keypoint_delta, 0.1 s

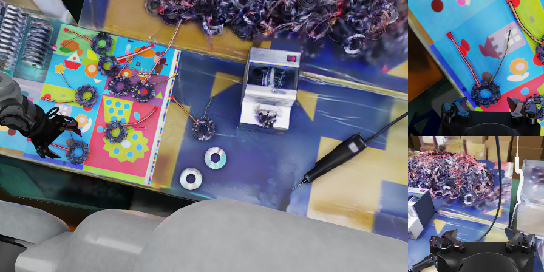R 505 864 75, -9 57 82, 99 0 11, 89. L -351 1083 175, 19 97 -18, 68 0 73, 76. Camera 1133, 0 98 18, 100 0 0

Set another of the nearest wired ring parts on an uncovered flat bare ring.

L503517494503500504497500497
